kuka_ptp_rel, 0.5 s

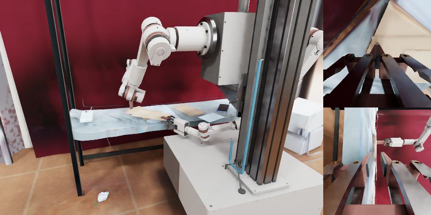R joints 99 -113 -161 -50 -104 47 21, 329 248 26, 89 46 0, 0 0 100, 19. L joints -123 -78 112 -80 -22 107 17, 599 415 34, 1 0 -100, -60 -80 0, 0. Camera -807 569 530, 91 -25 -34, -26 -97 0

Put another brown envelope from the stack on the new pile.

R: PTP_REL {A1 -2.27, A2 -0.62, A3 4.44, A4 1.11, A5 -6.69, A6 -2.42, A7 2.76}
R: GRIP(0.0)
